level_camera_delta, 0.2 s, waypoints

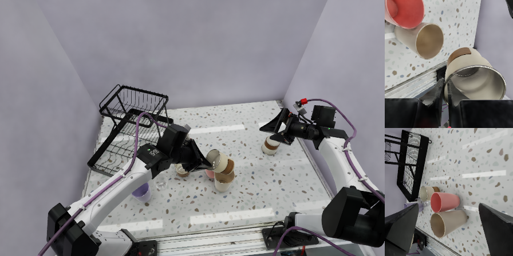R 293 627 479, -59 48 65, 67 74 6, 87. L 35 624 335, 66 66 36, 67 -73 11, 6. Camera 873, -2 78 63, 100 3 0

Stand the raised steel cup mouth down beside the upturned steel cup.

R477465487501499521501 L528448538510504468494
